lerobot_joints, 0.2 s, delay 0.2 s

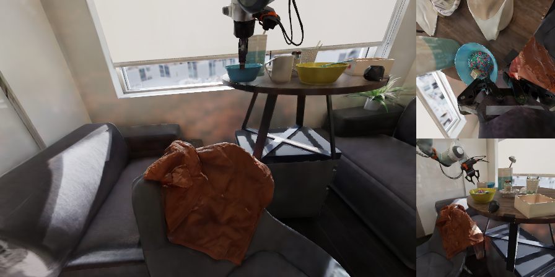R joints 6 28 0 -79 -22 124 -31, 780 20 82, 32 -27 -91, -67 61 -42, 39. Camera 177 522 148, 78 -41 -47, -49 -87 -6
{"j1.pos": 6.3, "j2.pos": 28.5, "j3.pos": -0.1, "j4.pos": -79.4, "j5.pos": -21.7, "j6.pos": 124.4, "j7.pos": -31.3, "grip.pos": 46}

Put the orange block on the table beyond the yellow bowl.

{"j1.pos": 5.3, "j2.pos": 15.7, "j3.pos": -3.1, "j4.pos": -89.3, "j5.pos": -20.5, "j6.pos": 120.8, "j7.pos": -17.2, "grip.pos": 47}
